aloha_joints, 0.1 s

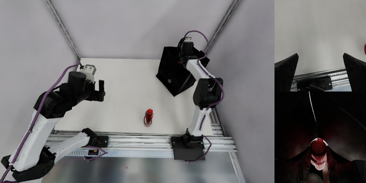R joints 3 118 100 -11 11 6, 590 -299 202, 87 -13 -47, -15 -99 0, 29. L joints -31 53 80 -68 -17 -13, 199 235 323, 76 -13 -63, -18 -98 -1, 86. Camera -119 11 855, 51 1 -86, 2 -100 0
[-0.544, 0.924, 1.391, -1.193, -0.293, -0.225, 1.00, 0.060, 2.059, 1.745, -0.192, 0.184, 0.098, 0.34]

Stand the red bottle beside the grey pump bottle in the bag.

[-0.544, 0.924, 1.391, -1.193, -0.293, -0.225, 1.00, 0.048, 2.064, 1.707, -0.115, 0.151, 0.078, 0.00]
